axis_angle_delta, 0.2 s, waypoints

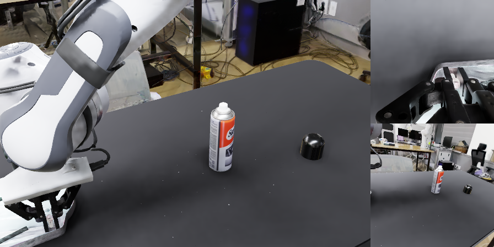R 478 419 34, -1 -1 -100, 0 100 -1, 15. Camera -139 426 611, 77 -35 -54, -42 -91 0

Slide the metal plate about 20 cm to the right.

position: -0.1 -0.1 0.6; rotation: 0.99 -0.08 -0.08 0.2; gripper: 0.0
